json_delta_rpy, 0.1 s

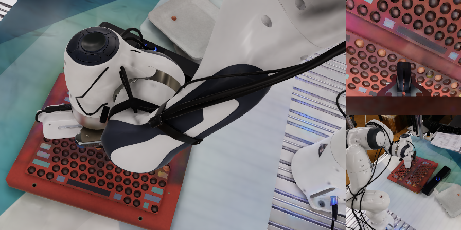R 517 148 44, -1 0 -100, -87 -49 0, 0. Camera 385 415 733, 1 -50 -87, -93 -31 18

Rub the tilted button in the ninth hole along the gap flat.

{"arm": {"position": {"x": 0.1, "y": 0.0, "z": -1.6}}}
